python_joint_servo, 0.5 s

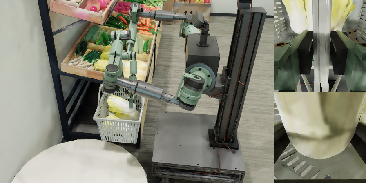R joints 6 81 -21 -87 105 22 83, 348 77 263, -5 61 -79, 0 -79 -61, 67. L joints -13 82 -14 -77 -106 98 -88, 415 75 415, -9 0 -100, 0 -100 0, 18. Camera 109 1551 1407, 11 -82 -56, -99 -14 0
right.servo_j([0.107, 1.414, -0.369, -1.523, 1.825, 0.384, 1.457])
right.gripper.move(0.067)
left.servo_j([-0.227, 1.427, -0.253, -1.353, -1.843, 1.712, -1.527])
left.gripper.move(0.018)

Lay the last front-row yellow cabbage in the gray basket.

right.servo_j([0.094, 1.452, -0.382, -1.492, 1.805, 0.370, 1.473])
right.gripper.move(0.027)
left.servo_j([-0.227, 1.427, -0.253, -1.353, -1.845, 1.716, -1.530])
left.gripper.move(0.000)
